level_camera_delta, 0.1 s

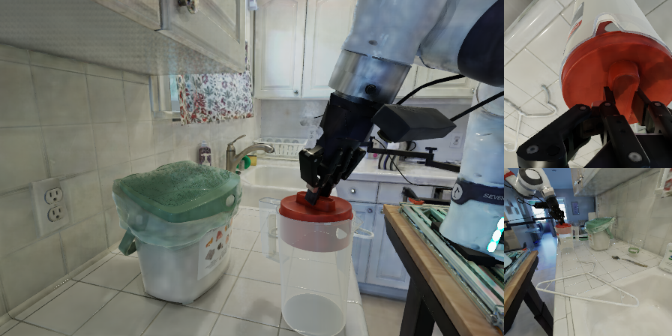R 114 136 394, -19 95 26, -82 0 -58, 24. Camera 370, 0 22 97, 100 -1 0

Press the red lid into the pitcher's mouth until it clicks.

R504505506501503500530
